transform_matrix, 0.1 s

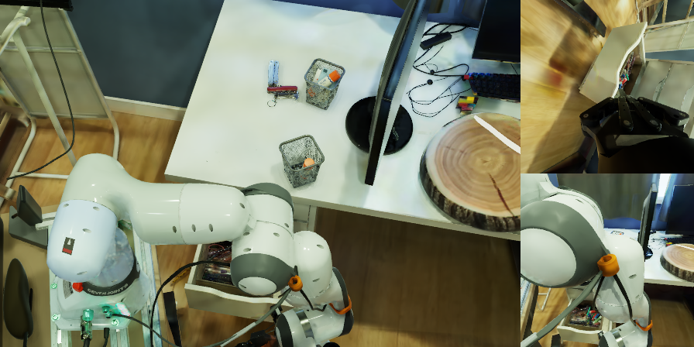R 365 -6 -216, -12 75 -65, -22 62 75, 0. Camera 183 -659 1476, 12 55 -83, 98 -21 0
matrix: -0.968 -0.222 -0.120 0.365 -0.236 0.623 0.746 -0.006 -0.091 0.750 -0.655 -0.216; gripper: 0.000

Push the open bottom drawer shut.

matrix: -0.983 -0.161 -0.093 0.356 -0.174 0.620 0.765 -0.008 -0.065 0.768 -0.637 -0.255
